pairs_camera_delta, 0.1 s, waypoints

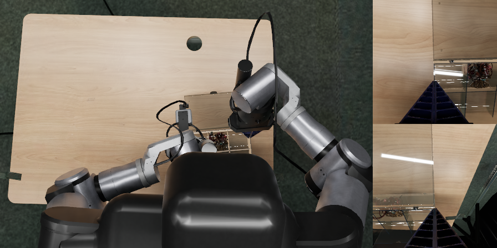R 183 32 1347, 2 36 93, 100 -9 2, 2. L 8 65 1341, 2 -9 100, 100 -9 -3, 3. Camera 1403, 0 -16 -99

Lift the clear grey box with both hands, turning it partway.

R: position x=+1 y=-2 z=-6 rotation rx=+0.1 ry=+0.0 rz=+0.6 grip=-2 | L: position x=+1 y=-3 z=-7 rotation rx=+1.3 ry=+0.2 rz=+0.2 grip=-3
